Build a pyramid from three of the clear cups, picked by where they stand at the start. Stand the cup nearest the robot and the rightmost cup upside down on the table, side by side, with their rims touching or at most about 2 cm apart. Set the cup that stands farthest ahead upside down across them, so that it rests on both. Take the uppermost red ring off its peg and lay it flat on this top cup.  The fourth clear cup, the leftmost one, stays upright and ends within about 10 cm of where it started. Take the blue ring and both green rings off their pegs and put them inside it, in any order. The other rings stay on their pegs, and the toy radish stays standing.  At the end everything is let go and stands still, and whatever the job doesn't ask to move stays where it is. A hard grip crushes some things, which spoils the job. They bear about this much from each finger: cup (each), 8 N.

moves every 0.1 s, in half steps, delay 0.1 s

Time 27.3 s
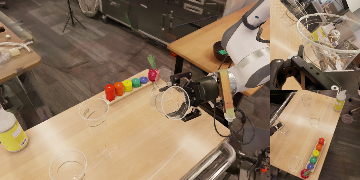C544 R519617358407508465474417549077e602508325

R540502560592476556500
R540504560591478559500
R538504560589480561500
R538508560588482565500
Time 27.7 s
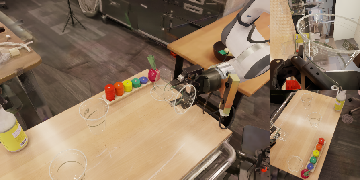C544 R525616366410501457496400506077e596515334

R538510560587484567500
R536512557587486571500
R534512557584488572500
R531514552583490576500
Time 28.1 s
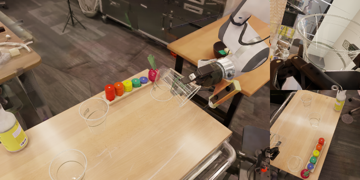C544 R531617373414493449527410466078e591524344

R530516550581492578500
R526518547580494582500
R525520545580494583500
R521530542574496582500
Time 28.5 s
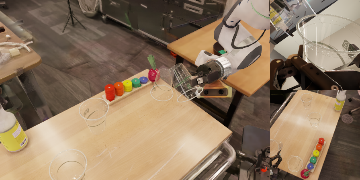C544 R537620380421485441558450436078e589536355

R520538539568498581500
R515560532550500562500
R513576525535500547500
R508582518522500532500
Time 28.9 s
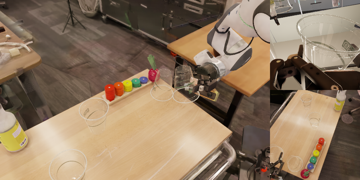C544 R539626383426480436567483428078e589546362

R505578513513500523500
R501558513510500519500e521564535
R499540514508500518500e526546530
R498518516509502516500
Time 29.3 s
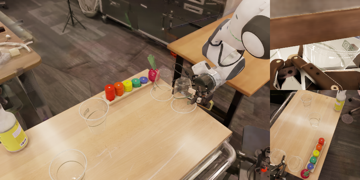C544 R540640383428477434569490428078e589558367

R498508520510502512500
R498500518510504510500
R496498516510504510500
R495496513510504510500
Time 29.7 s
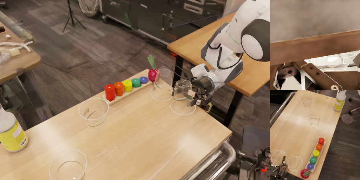C544 R540641384429476434569491429078e590561368

R495496513510504510500
R495496511510504510500
R495496511510504510500
R495498511508504508500
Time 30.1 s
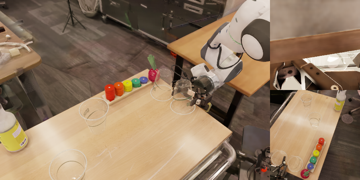C544 R540641384429476434569493428078e591561369

R498500508505502505500
R499500504
hold
hold
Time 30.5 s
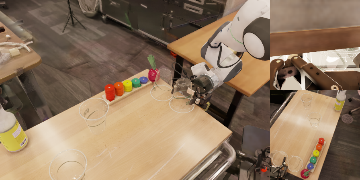C544 R540640386429476434569497427078e592561369

hold
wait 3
R498500500500500498508
R498500500500500498508
R498500500500500498507
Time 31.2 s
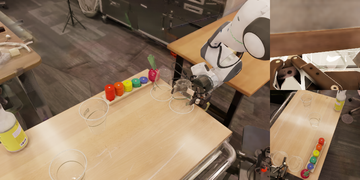C544 R540641386429476434569497427082e592561369

hold
hold
hold
hold
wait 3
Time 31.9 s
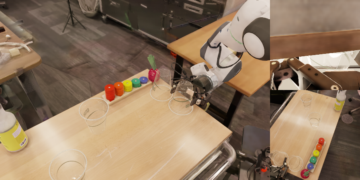C544 R540641385429476434569497428086e592561369

R502474500
R500452500
R498402500490502490500
R497358495480502479500
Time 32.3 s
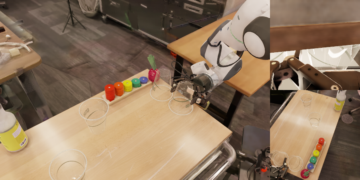C544 R540639386429477433569497428086e592558368

R492332490462504461500
R487320485447508445500
R474332478433512434500
R463350473426518428500
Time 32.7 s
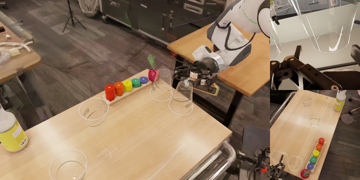C544 R539619387426482435567471432086e593542361

R452374467422520427500
R445390461417522430500
R440408458414524434500
R438422457412526437500
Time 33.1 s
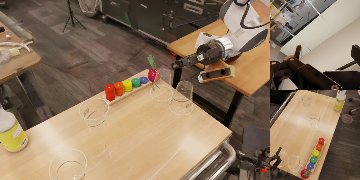C544 R532601384417491445543427447086e598521345

R434438456409528441500
R434448456406530442500
R432464456404530446500
R430474454403532449500
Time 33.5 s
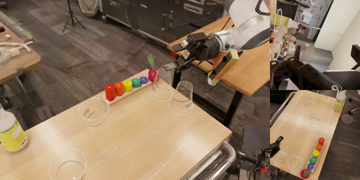C544 R521594379409499458510402480086e605509330

R429490453402534453500
R428504455401534457500
R430520456400536461500
R431532460400536463500
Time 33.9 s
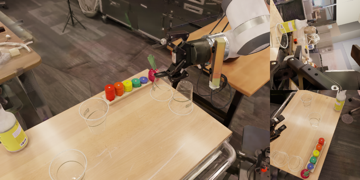C544 R509594373404506471486405527086e612504320

R433548462401538465500
R434558467401538467500
R437572469400540471500
R440582474399542475500
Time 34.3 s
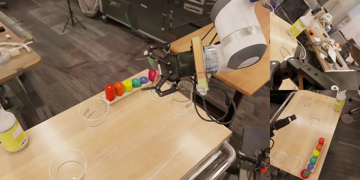C544 R498600368402513485480432571086e611503316

R441604479400542478500
R442622483400542480500
R445648490416538483500
R443666497431532487500
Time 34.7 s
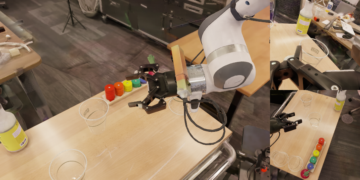C544 R490613363402520497492475596086e603505315

R450652505455522490500
R457632509470514495500
R466584513484508500500
R476546515489506504500
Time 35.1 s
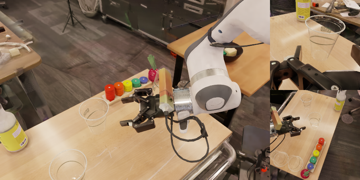C544 R485633361403526502501496600086e589512319

R482518514491504504500
R485504511493504505500
R488500510493504505500
R492502508493504505500
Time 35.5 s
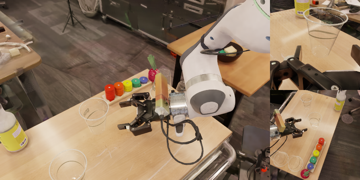C544 R484637362403526502501497600086e584515320

R494504507493504503500
R497506505
R497506503
hold
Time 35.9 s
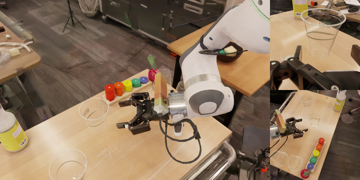C544 R483637363403525502503500600086e584515321

hold
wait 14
R486506499
R469514499
R438528502
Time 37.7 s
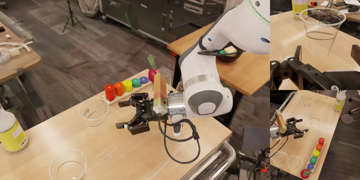C544 R482637363403524503503501600086e583516321

R411546505
R402556507
R402558507
R419550506
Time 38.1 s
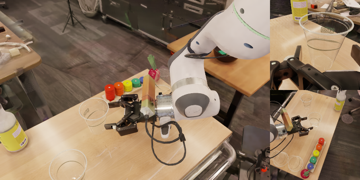C544 R472639363403522503503501600086e578520322

R435540506
R457530507
R474524506
R487520505501502496492
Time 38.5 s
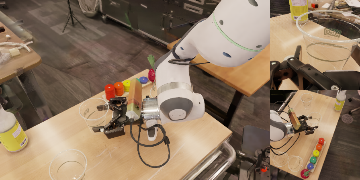C544 R463642363403523502502500600086e573525323

R493518503501502496492
R494518501501500496493
R494516499
R494514499
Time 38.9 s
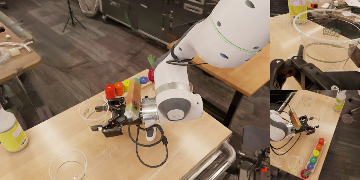C544 R463643364403523503503500600077e572526323

R496510499
R498506502
hold
hold
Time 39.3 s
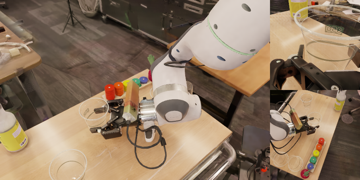C544 R462645363403524502502500600077e571527323

hold
R502440500
R500382498
R503386497
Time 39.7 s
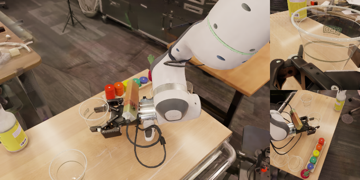C544 R462643364403524503503500600077e572526322

R508408492
R516448485
R522484482
R522498482
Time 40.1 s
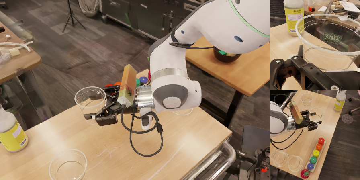C544 R460631365403524504504499600077e577520320

R517498487
R508490492
R502486498
R500486500
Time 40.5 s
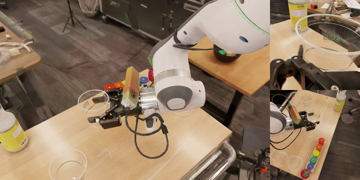C544 R462632363403525503503500600077e578519320

R500492502
R500496502
R498500502
hold
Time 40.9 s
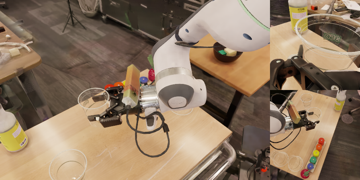C544 R463630364403525503503500600077e579518320

R496502499
R496504499
R498504500
R498504502
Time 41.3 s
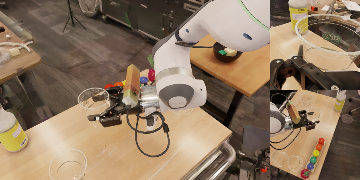C544 R462630363403524502502500600077e579518320

R498504502
R498504502
R498504502
R498504502
R498504502
R498504502
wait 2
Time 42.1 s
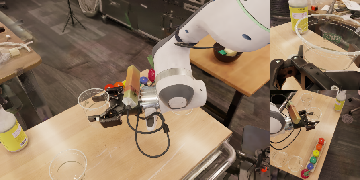C544 R463630363403524502502500600077e579519320

hold
R497498503
R497498503
R508480508
R520462511
R546430523518494502500
R571402530532488503500
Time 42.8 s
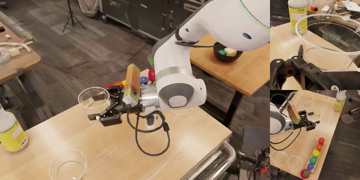C544 R463628365403524502501498600077e581517320

R587396532557478509500
R595400525575472513500
R596412518588468518500
R593424513592466521500
